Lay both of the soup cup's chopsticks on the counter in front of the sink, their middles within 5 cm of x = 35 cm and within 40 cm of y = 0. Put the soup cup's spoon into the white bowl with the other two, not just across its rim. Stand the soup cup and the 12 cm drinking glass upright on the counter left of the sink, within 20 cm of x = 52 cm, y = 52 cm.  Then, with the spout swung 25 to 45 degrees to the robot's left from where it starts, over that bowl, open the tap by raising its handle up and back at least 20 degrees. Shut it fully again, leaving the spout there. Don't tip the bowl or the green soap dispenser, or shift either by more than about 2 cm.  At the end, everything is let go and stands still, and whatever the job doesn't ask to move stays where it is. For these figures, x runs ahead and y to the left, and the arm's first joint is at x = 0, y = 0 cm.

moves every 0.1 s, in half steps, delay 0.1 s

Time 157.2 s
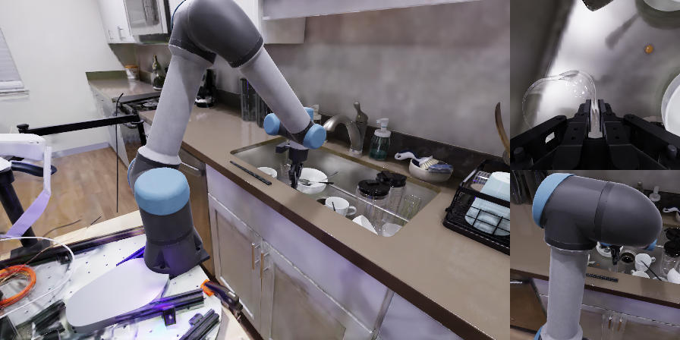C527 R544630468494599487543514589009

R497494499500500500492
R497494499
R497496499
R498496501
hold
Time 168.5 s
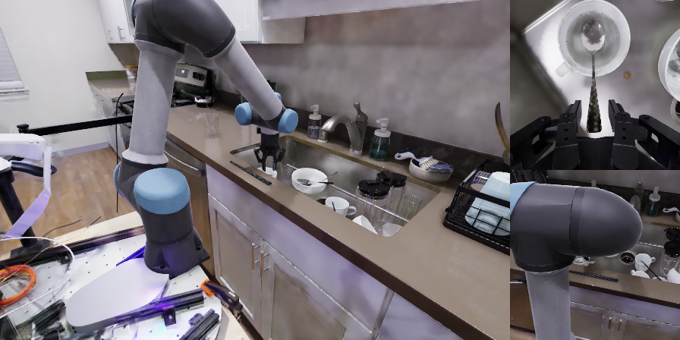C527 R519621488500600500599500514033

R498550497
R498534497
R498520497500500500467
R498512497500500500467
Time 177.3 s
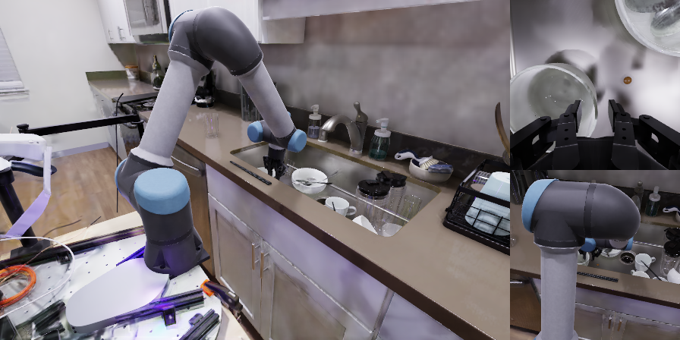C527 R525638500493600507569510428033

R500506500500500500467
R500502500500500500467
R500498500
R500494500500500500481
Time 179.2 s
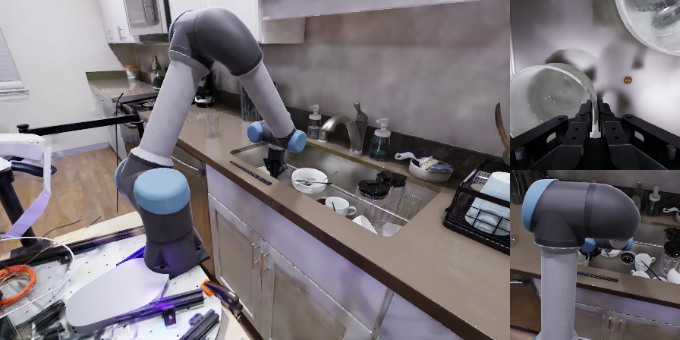C527 R524638500493600507569510428006

R500374500
R500336500
R500312500
R497298502
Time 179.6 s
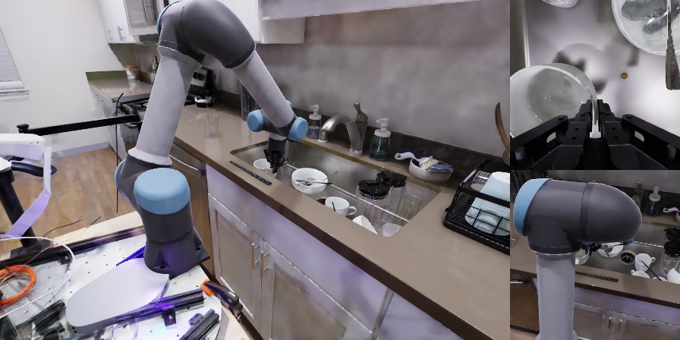C527 R525625500493600507569510428007

R494290501
R474292511
R456296519
R416328538
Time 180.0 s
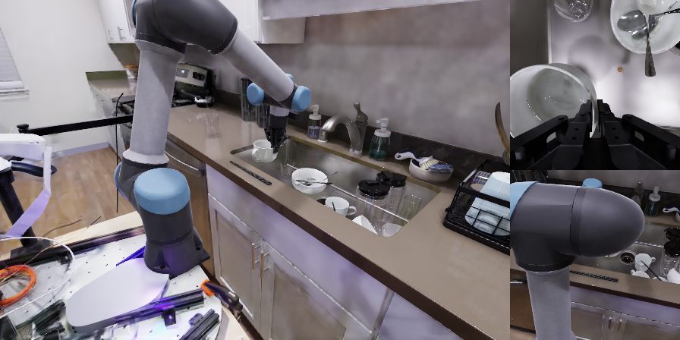C527 R524600500493600507569510428007

R380360557
R350408573
R328446583
R315474588
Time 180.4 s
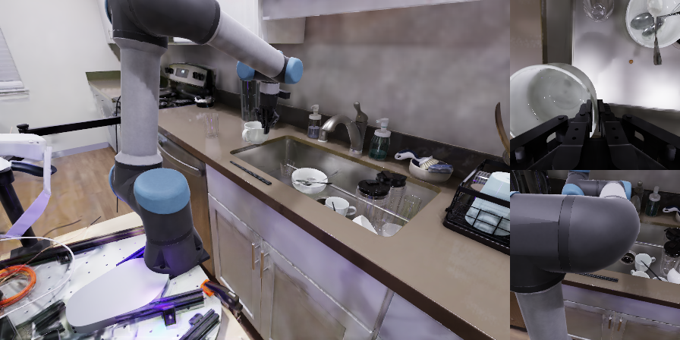C527 R512583506493600507569510428007

R310490591
R324512583
R342530575
R385542554
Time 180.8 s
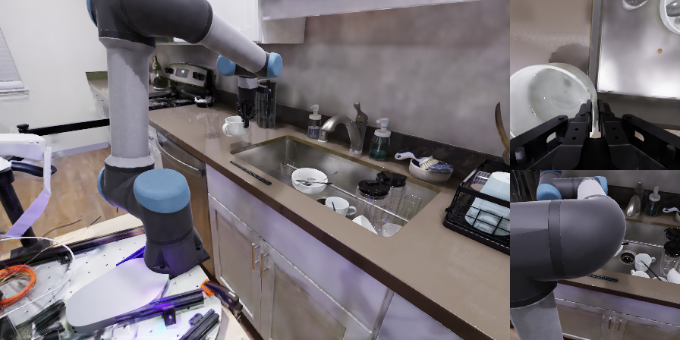C527 R490580517493600507569510428007

R424550536
R457540521
R477532512
R487522505
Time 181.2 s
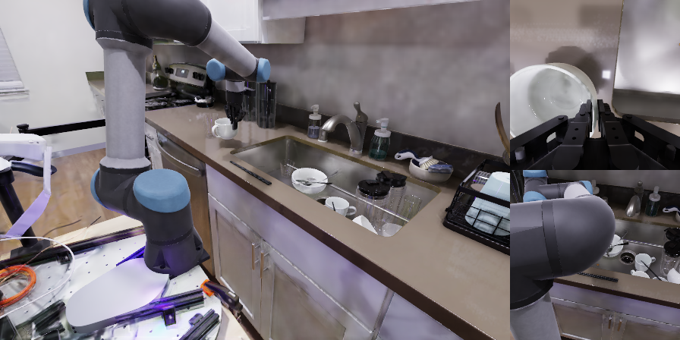C527 R479585522493599507569510428007

R494516501
R496512500
R497510499
R497508499
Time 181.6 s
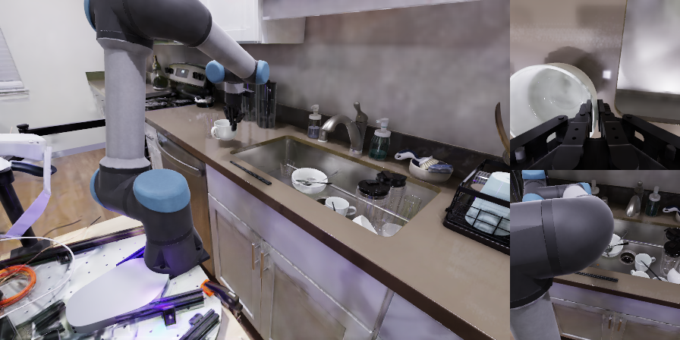C527 R478586523493600507569510428007

R497506499
hold
hold
hold
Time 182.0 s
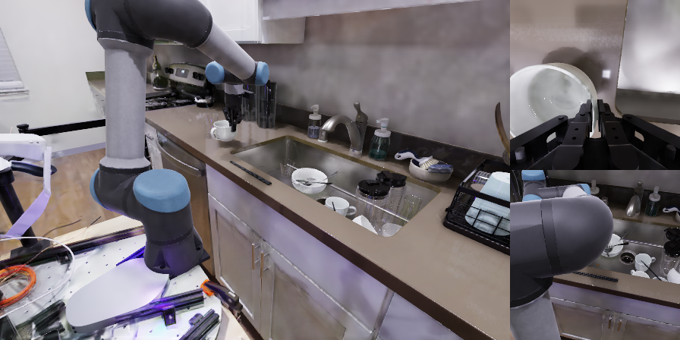C527 R478587523493600507569510428007

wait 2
R502510499
R502522499
R502528499
R503532501
R503526501
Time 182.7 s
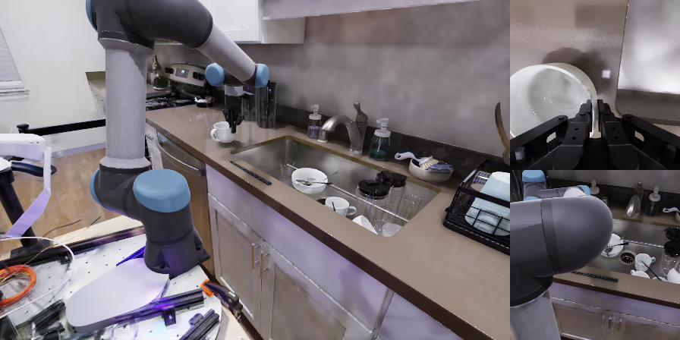C527 R478589523493600507569510428007

R503518501
R502510499500500500527
R502504499500500500527
R502502499500500500527
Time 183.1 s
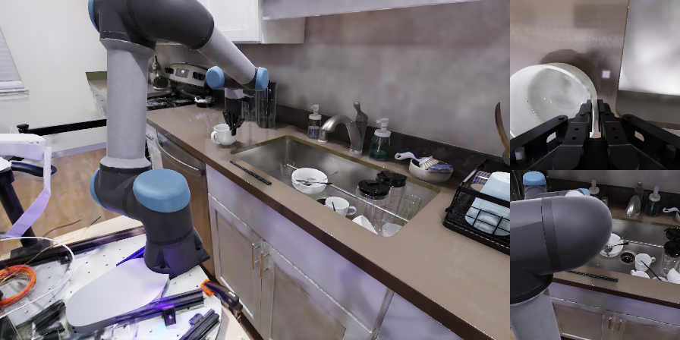C527 R478591523493600507569510428007

R502500499500500500527
R502500499500500500516
hold
hold
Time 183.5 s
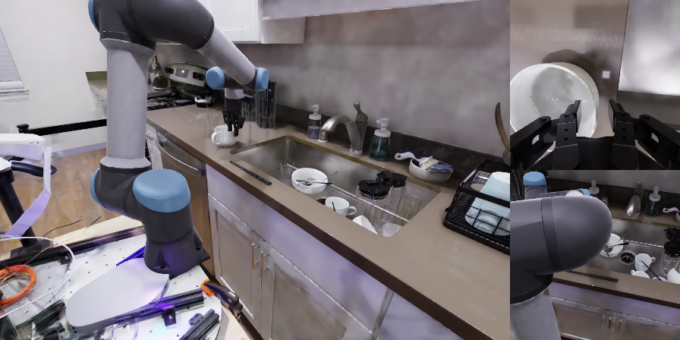C527 R478592523493600507569510428033

hold
R500482500498500497500
R500462500495500496500
R510416494490500492500
R520372491487500487500
R561364469497504476505
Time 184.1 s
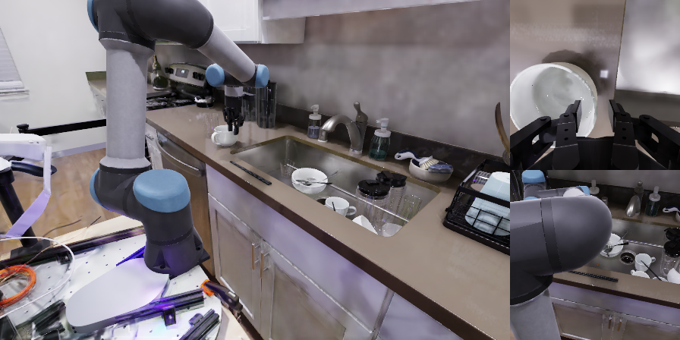C527 R479588522495600505569507428033

R599370451510506466505
R636394431520508460509
R663416418527510456509
R678432408532512456508
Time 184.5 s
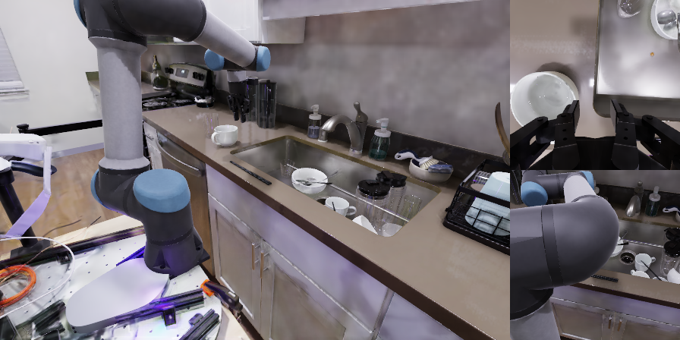C527 R489573517507600506568500427038

R687442403532512456508
R690446401535512456508
R692448400535512456508
R692448400535512456509
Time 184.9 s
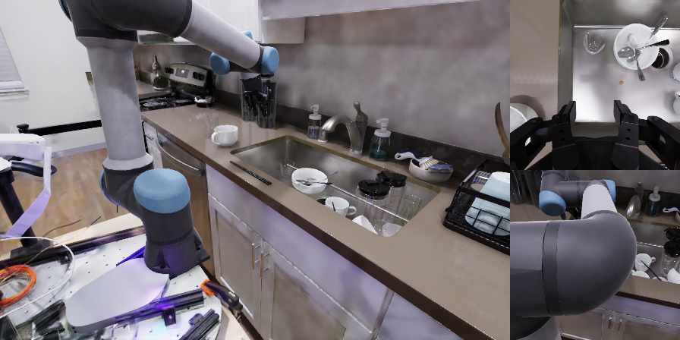C527 R512566506525595519564498423046

R691450399534512455508
R691450399532512456509
R691450399532512456508
R690450401537512453510
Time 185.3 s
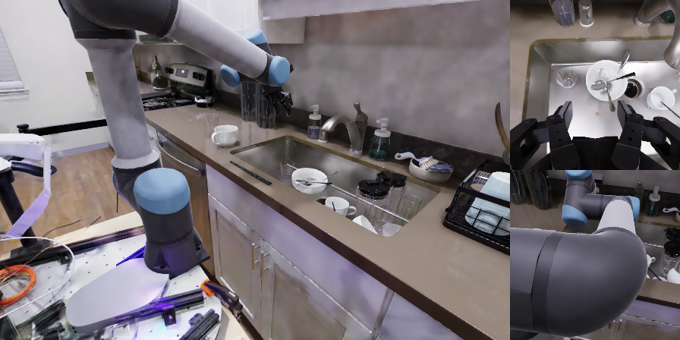C527 R535561495543585530560498420054

R690452404541514448510
R678470425533510457506
R665490444524508470506
R628508469512504481500
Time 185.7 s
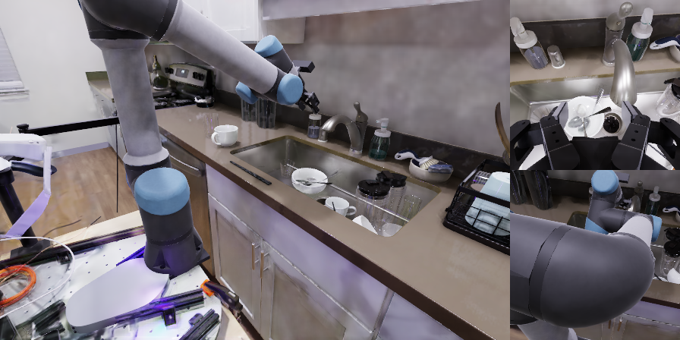C527 R558556484560570539555499417064

R596522490507502491500
R560518499
R535514505
R519506505
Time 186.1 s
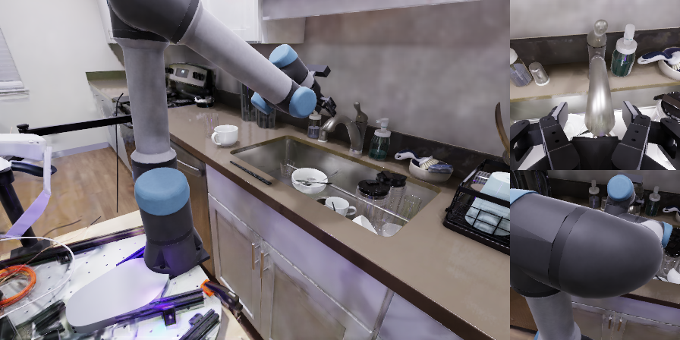C527 R571558481564565541554500416064

R509502504
R505498504
R504498502
R501498502
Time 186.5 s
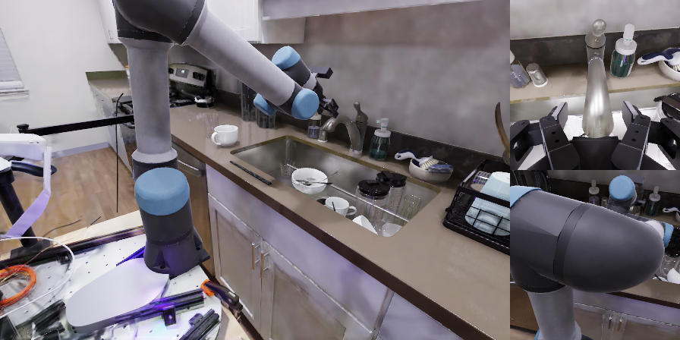C527 R572559481564565541554500416064

R501498502
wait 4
R514516504
R527532510
R547550524
R558566535
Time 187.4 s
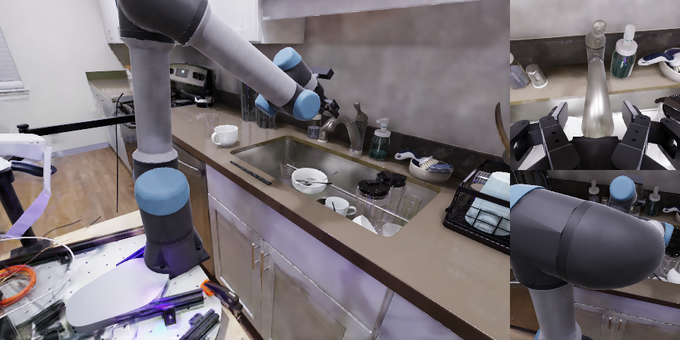C527 R574560482564565541554500416064

R542556552500516500500
R520544565500534500500
R496528576500548500500
R480516584499558498500
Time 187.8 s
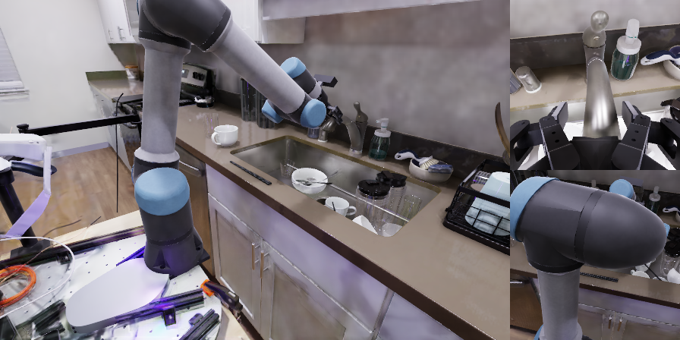C527 R579566488566565538549500413064

R474508590499564498500
R471504592499566498500
R474502594499566498500
R480500596499568498500
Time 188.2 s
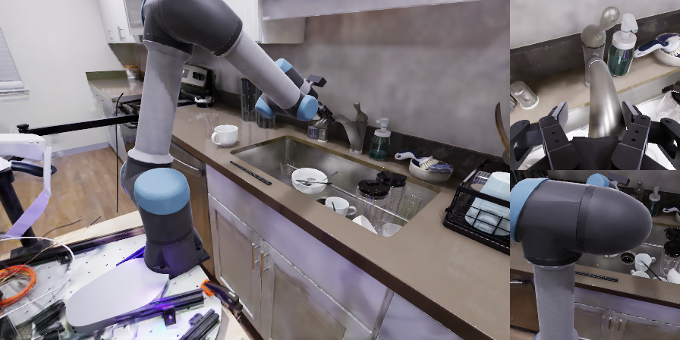C527 R577568498574565519526500403064

R486500587499560498500
R490500578499554498500
R493500555499538498500
R495500535499524498500
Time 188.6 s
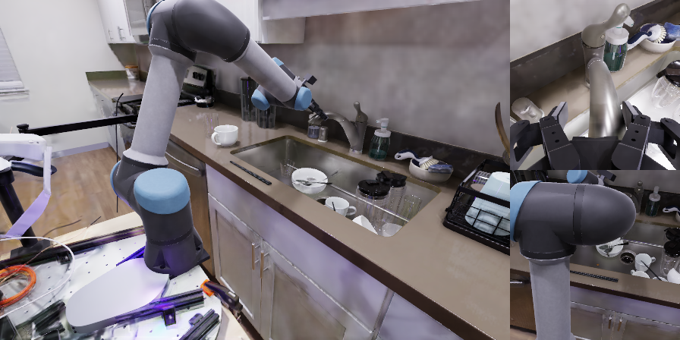C527 R576568509576565500500500400064

R495500519500512500500
R496502509
R496502505
R497502502
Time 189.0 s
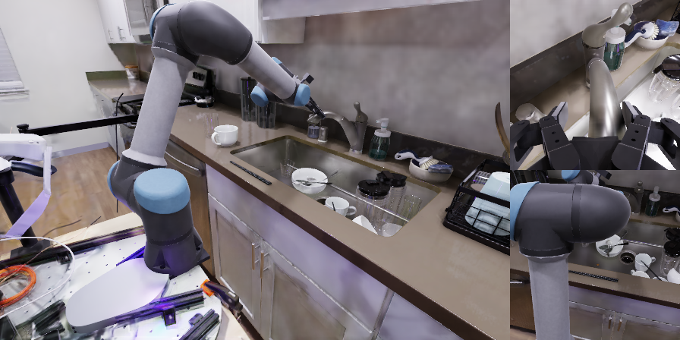C527 R576568512576564494492500400064

hold
hold
hold
hold
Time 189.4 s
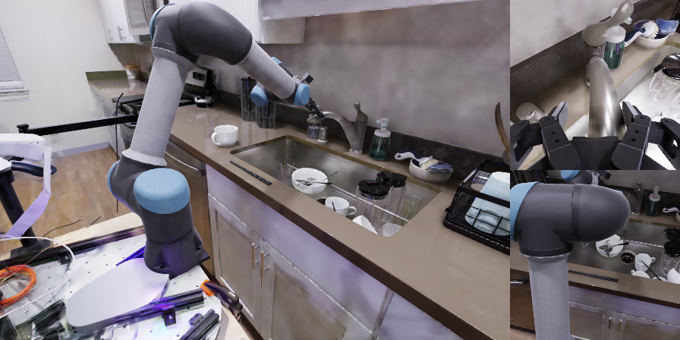C527 R575568512576565494492500400064

hold
R486488499
R471476498
R446442490
R423408483
R451402469531510509495
R485406455564520518495
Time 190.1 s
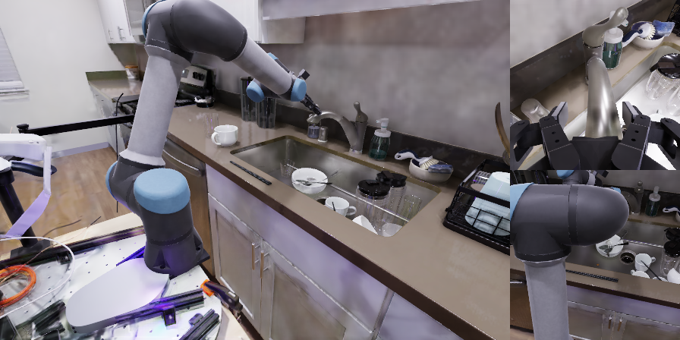C527 R570563511576565494492500400064

R538416438594528530490
R581424424615534537490
R611426416626538539489
R625426409631540541489
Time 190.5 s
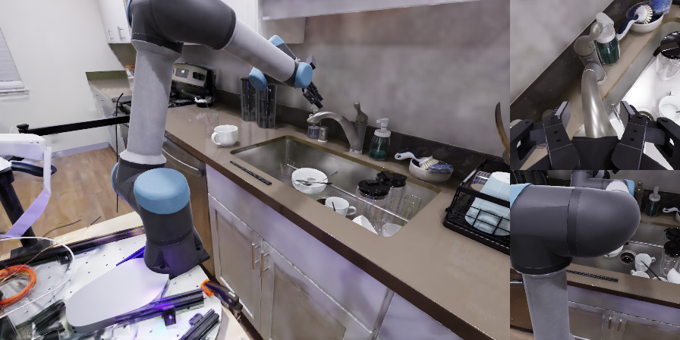C527 R572553505569572509481531407057

R626434418630540539489
R619442427627538538489
R614474458596528529494
R609502484565518520495
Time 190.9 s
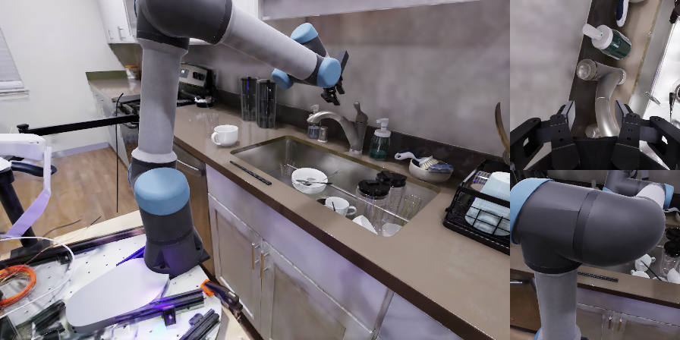C527 R588546496560570538458568440046

R598528509537510511500
R589548529517504506500
R570550533508502502500
R556544532
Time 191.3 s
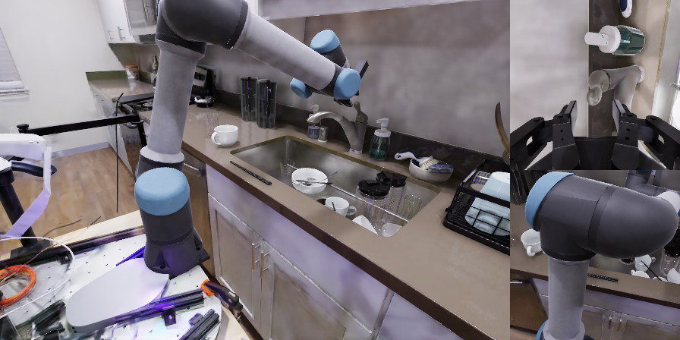C527 R599549496558565548451576457043

R537530523
R523518515
R512508509
R506502503
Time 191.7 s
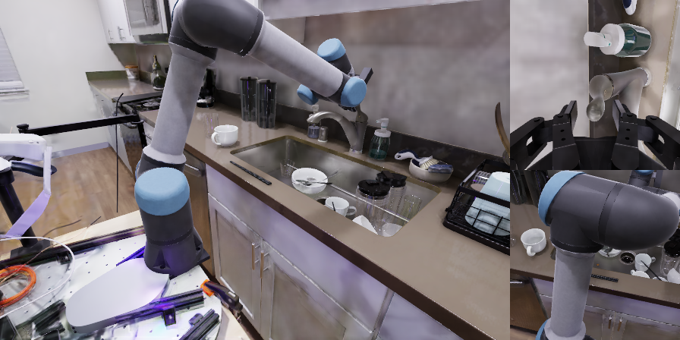C527 R605553499558565549450576458043

R504500502
hold
hold
hold
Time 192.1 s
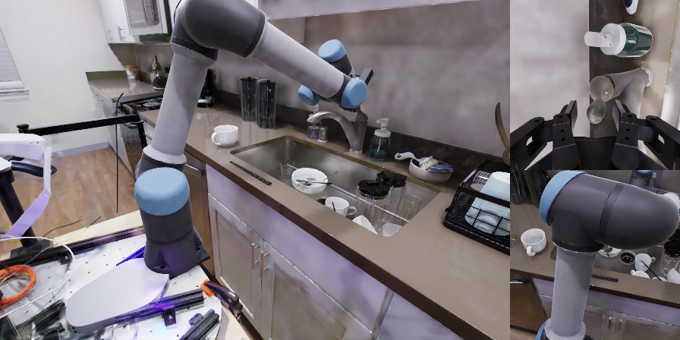C527 R605554499558565549450576458043

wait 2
R506492506
R512484512
R518478519
R524474525
R529474529
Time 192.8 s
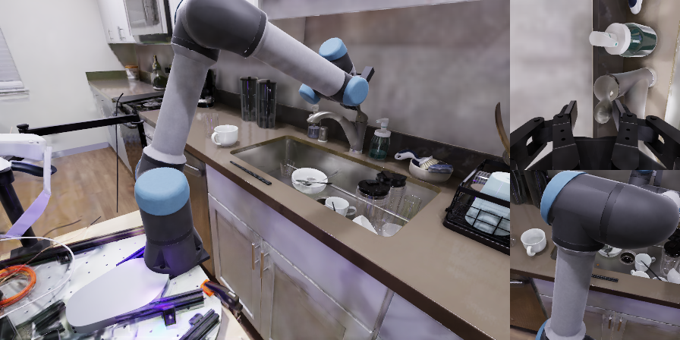C527 R607552501559564549451576458043

R530474531
R530478531
R529482529
R521488520
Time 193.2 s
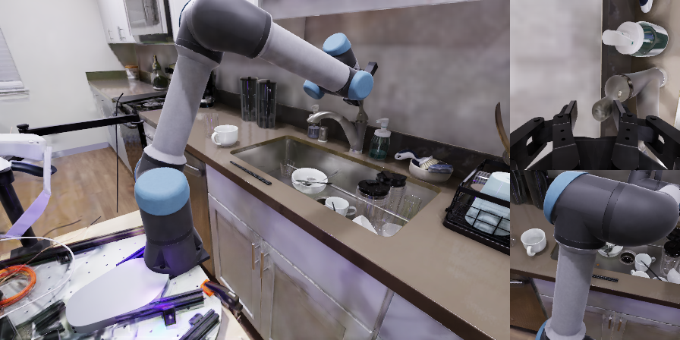C527 R610549504559565549451576458043

R514492515
R507496508
R503500505
hold
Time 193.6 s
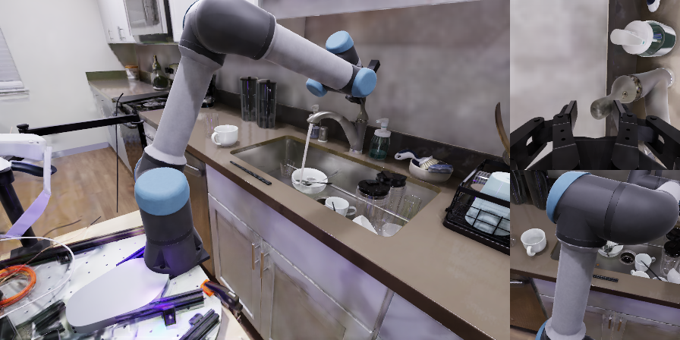C527 R612547506559565549451576458043

hold
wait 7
R493510492
R485518486
R475528478
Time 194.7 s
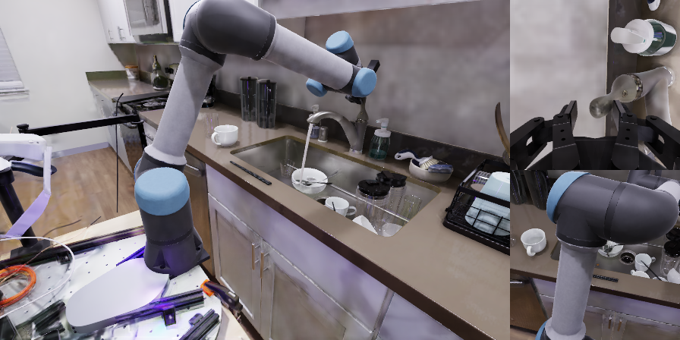C527 R612548506558565549450576458043

R468532470
R463530466
R460526463
R462526464
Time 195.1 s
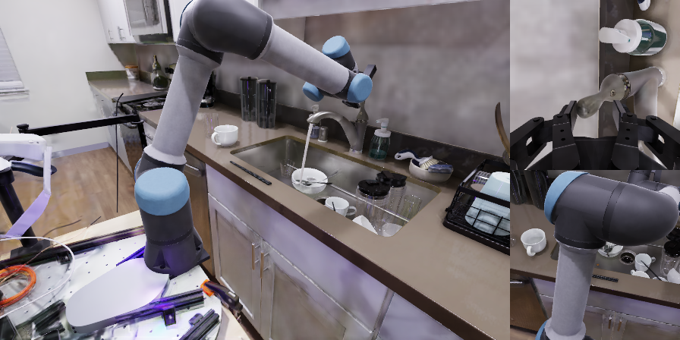C527 R609551504558565549451576458043

R465524468
R473520474
R481518479
R485516483
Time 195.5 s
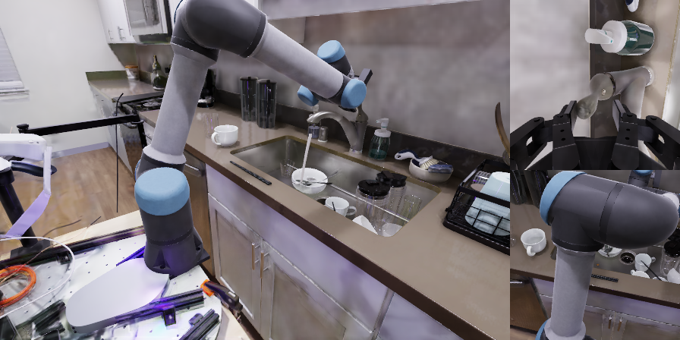C527 R605554500558565549451576458043

R489514486
R492510491
R495506491
R497502495
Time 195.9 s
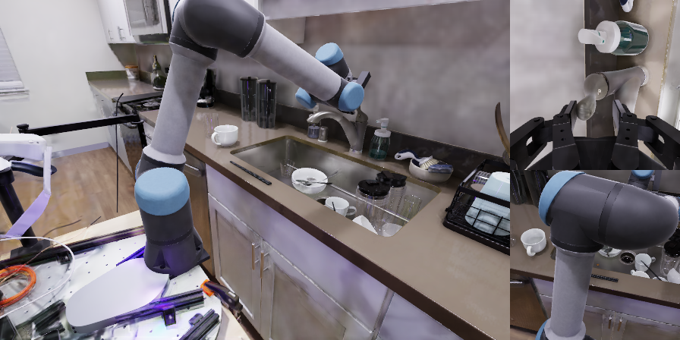C527 R603556499558565549450576458043

R499500494
R500500496
R500498496
R500498496
R500498496
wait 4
R499486498
R498474497
R479450480
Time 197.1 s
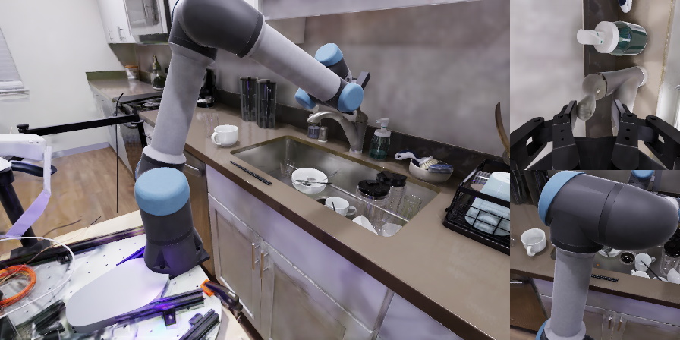C527 R603556498558565549451576458043

R461428465
R438404446499500498521
R418390432500500500521
R414392430500500500537
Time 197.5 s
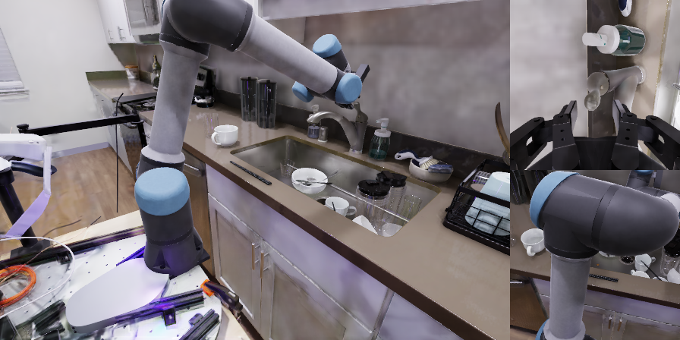C527 R599549495558565549450576458043

R415396432500500500537
R432418445502500499529
R447436457502500499521
R465458472502500499509
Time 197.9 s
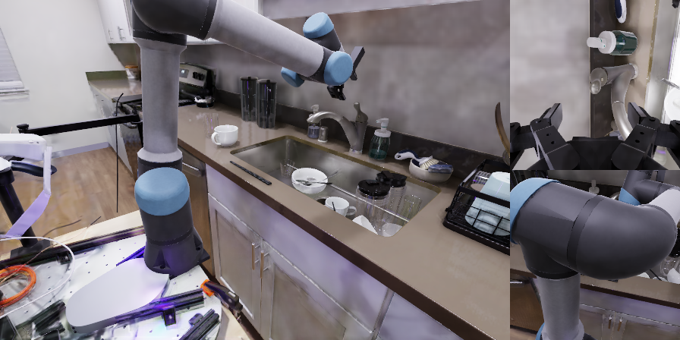C527 R589537487558565549450576458078

R479474484500500500505
R489486493
R495492496
R497496499
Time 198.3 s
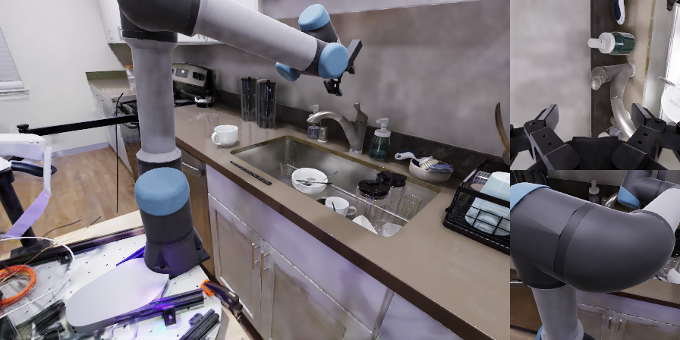C527 R586533484558565549450576458085

hold
hold
hold
hold
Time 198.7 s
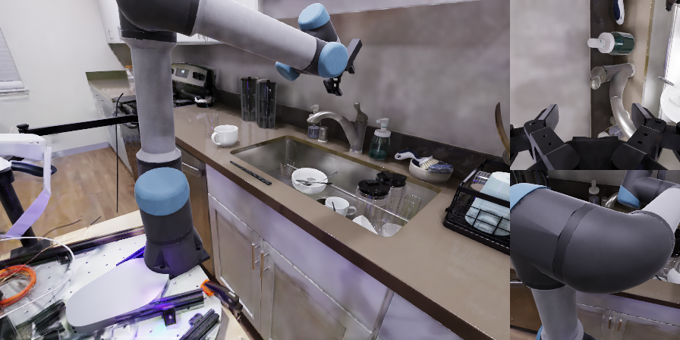C527 R586533484558565549450576458085

hold
hold
hold
hold
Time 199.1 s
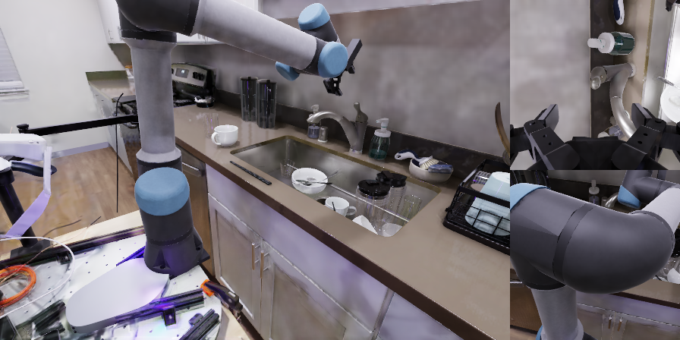C527 R586533484558565549450576458085

hold
hold
hold
hold
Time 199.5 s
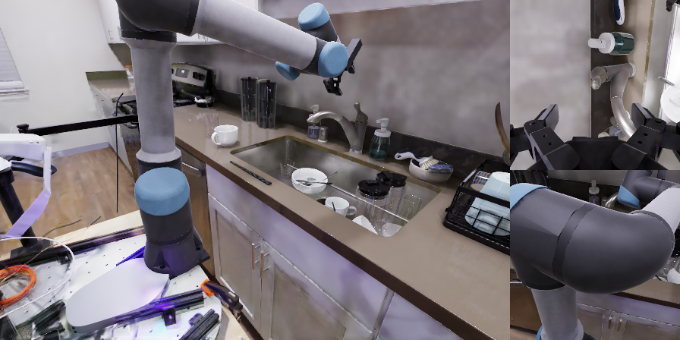C527 R586532484558565549450576458085

hold
hold
hold
hold
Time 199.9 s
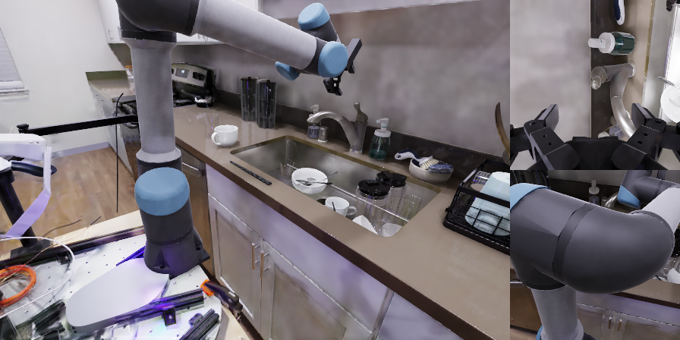C527 R586532484558565549450576458085

done
